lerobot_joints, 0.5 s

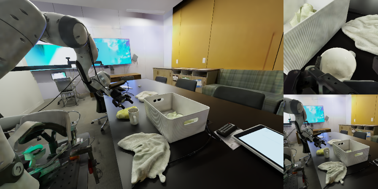R joints 39 43 20 -98 -65 91 -29, 480 340 148, 48 -73 -48, -85 -52 -7, 89. Camera 309 -341 445, 36 88 -30, 92 -39 -5
{"j1.pos": 39.0, "j2.pos": 43.2, "j3.pos": 20.3, "j4.pos": -98.4, "j5.pos": -65.4, "j6.pos": 91.1, "j7.pos": -28.8, "grip.pos": 100}

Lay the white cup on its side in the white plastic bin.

{"j1.pos": 41.9, "j2.pos": 46.4, "j3.pos": 20.0, "j4.pos": -97.6, "j5.pos": -69.2, "j6.pos": 91.0, "j7.pos": -31.0, "grip.pos": 100}
